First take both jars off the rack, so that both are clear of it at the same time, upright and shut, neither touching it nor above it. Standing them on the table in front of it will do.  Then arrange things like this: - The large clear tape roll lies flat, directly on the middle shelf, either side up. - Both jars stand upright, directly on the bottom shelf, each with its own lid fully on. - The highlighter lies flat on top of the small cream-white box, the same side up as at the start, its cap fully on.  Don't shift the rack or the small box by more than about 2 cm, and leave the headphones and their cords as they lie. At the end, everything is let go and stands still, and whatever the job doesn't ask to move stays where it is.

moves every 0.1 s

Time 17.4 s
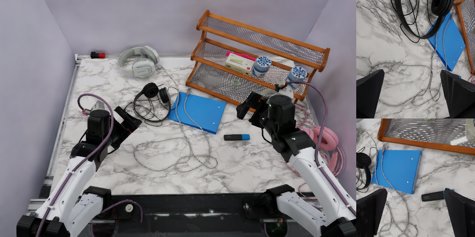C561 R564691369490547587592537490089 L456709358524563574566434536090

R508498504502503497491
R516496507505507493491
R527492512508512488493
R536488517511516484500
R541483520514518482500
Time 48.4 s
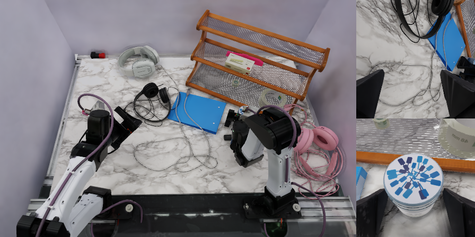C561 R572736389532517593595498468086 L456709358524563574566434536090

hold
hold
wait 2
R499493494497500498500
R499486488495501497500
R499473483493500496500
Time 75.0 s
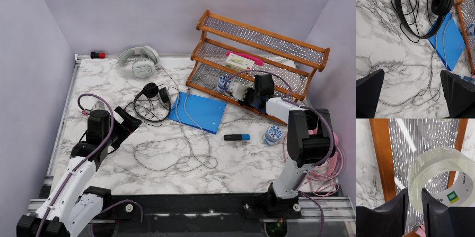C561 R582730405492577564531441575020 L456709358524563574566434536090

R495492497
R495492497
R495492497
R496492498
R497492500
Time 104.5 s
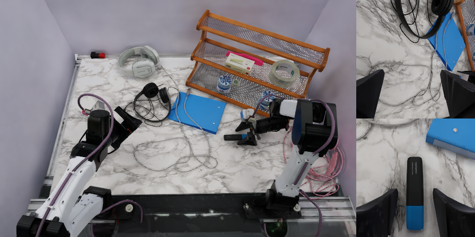C561 R559738362413549497495498600054 L456709358524563574566434536090

R501506499
R501505500
R501504501
R502504501
R502504500
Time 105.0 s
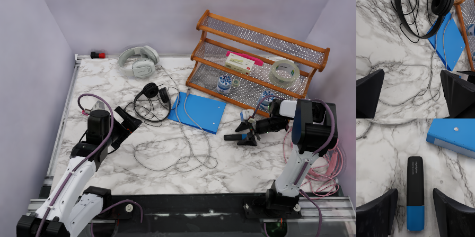C561 R559738362413549497495497600054 L456709358524563574566434536090

R502504500
R501503500
R501502500
hold
R501501499
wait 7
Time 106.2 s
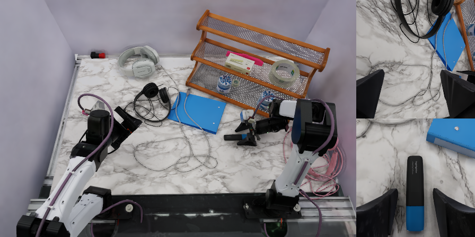C561 R559739362413549497495497600054 L456709358524563574566434536090

R501501500500500499460
R501501500500500499460
R502501502501500499467
R502501504502500499485
R502501503502500499485
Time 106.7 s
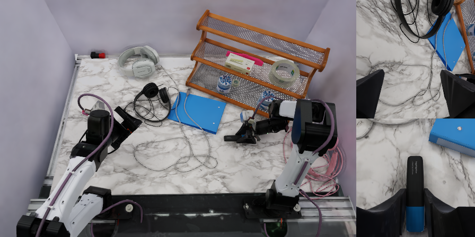C561 R559739361413548496495498600026 L456709358524563574566434536090

R501501503502500499485
R501491501500500499490
R500481499499500500490
R501474501500500499490
R501466503501500500490
R499468503
R497473503500501503490
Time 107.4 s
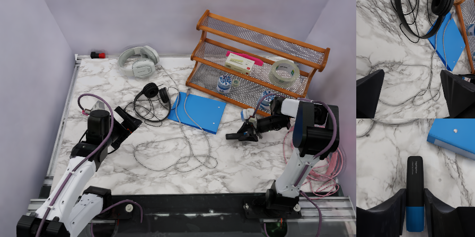C561 R560735362415552497493495600026 L456709358524563574566434536090

R496480500498502504490
R496483499497502504490
R496483499497502504490
R496483499497502504490
R496484500498502504490
